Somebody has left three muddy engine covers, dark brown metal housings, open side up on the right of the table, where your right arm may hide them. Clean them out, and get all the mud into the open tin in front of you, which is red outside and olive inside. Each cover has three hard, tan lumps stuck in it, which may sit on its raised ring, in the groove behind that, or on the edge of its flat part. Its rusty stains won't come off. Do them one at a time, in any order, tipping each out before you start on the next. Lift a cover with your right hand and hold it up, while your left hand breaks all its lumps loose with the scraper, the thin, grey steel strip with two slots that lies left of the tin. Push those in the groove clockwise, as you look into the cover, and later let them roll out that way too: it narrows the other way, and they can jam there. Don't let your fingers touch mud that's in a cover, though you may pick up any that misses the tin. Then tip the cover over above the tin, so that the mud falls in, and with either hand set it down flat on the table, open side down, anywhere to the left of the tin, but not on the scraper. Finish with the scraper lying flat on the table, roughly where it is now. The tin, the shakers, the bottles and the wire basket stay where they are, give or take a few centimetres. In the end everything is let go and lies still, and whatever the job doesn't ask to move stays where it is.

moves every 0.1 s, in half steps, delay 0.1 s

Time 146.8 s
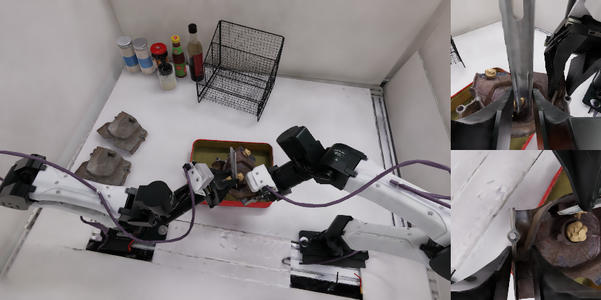C560 R522669313427565480459482590024 L508654321585492552552494415022

L492502503
L494500503
L496502501
L498506500
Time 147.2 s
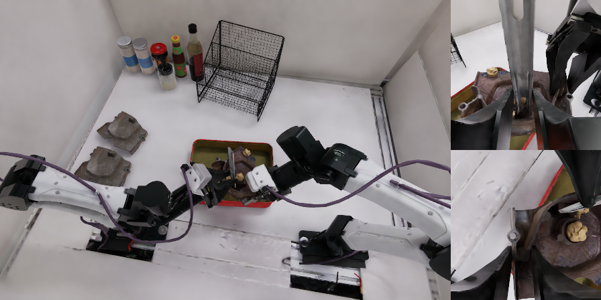C560 R522669313427565480459482590024 L507654321585491553552494415022

L498506500
L498506500
L500504500
L500506500
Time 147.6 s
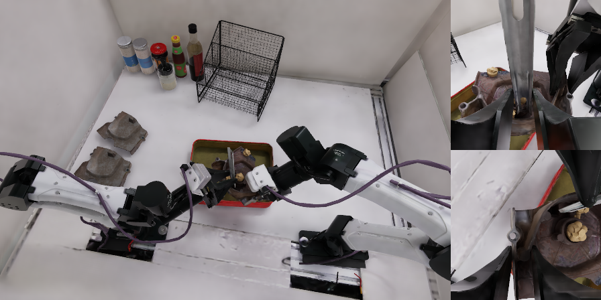C560 R522669313427565480459482590024 L507654321585491552552494415022

L500504500
L500504500
L500504500
L500504500
L500504500
L500504500
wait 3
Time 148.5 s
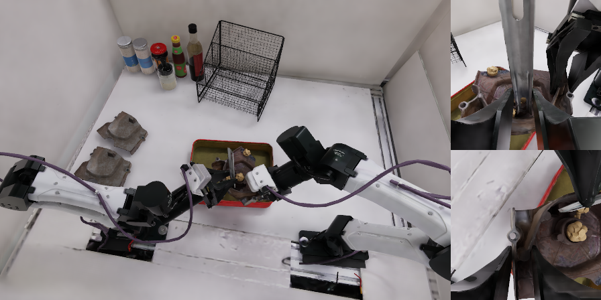C560 R522669313427565480459482590024 L507654321585491552552495415022

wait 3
L498500500507502505490
L498500500515504508490
L496502501525510514490
L494502503534514519490
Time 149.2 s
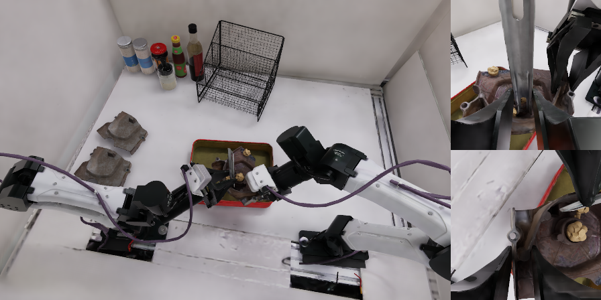C560 R522669313427565480460482590024 L507654321586491551551498414022

L491502510529514517490
L490504514525514514490
R503504493 L490506516518512511490
R506506489495498495490 L494510513512506510490
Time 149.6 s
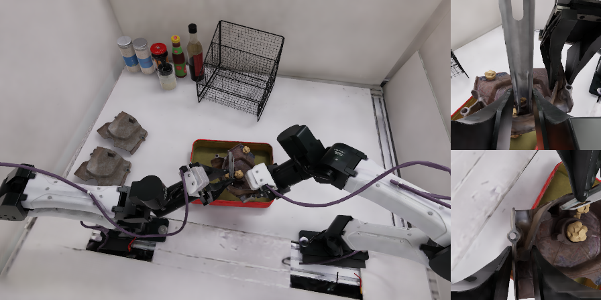C560 R522668315425564482461479590024 L506653322590490542542508410022

R508506488493498495490 L496512511510502511490
R508506487493498493490 L496512511508496511490
R508506488493500493490 L494508513507494507490
R506506489493500495490 L494510515507492507490
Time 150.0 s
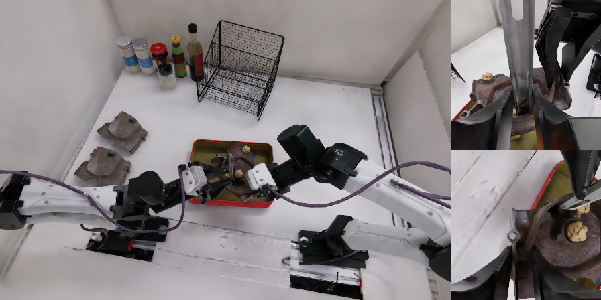C560 R522669315426564482460479589024 L506654321593490536537510408022

R505504493495500495490 L493508517507490507490
R505504493 L493506517505488507490
R503502495 L493504517505488503490
R498496500 L494500515502490502490
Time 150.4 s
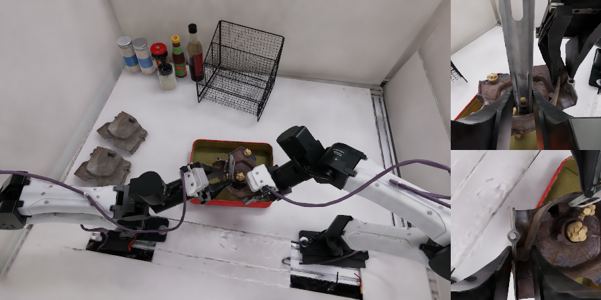C560 R523670313428566480459484590024 L505655322593492537538515409022

R489490510505500507490 L499494504
R488488512505502507490 L498492500
R488488512505502507490 L500492500
R490490512505502507490 L500494498
